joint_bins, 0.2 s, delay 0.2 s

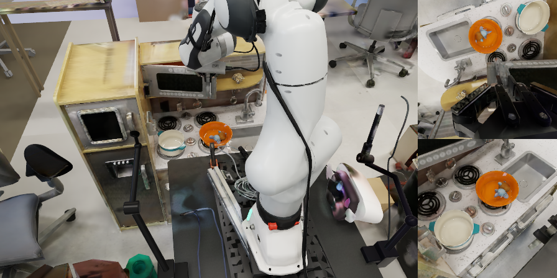R joints 32 15 -18 -128 -7 155 33, 586 136 441, 24 -5 -97, 21 98 0, 18. Camera -404 236 1169, 67 -7 -74, -10 -99 0

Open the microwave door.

134 122 130 123 124 119 155 0
